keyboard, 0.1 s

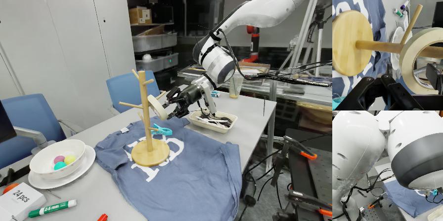R -16 301 586, -82 38 -43, -34 -92 -18, 54. Camera 470, -2 45 90, 100 4 0

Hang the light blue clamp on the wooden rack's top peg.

> d10 f1 w9 i4 q2 l2
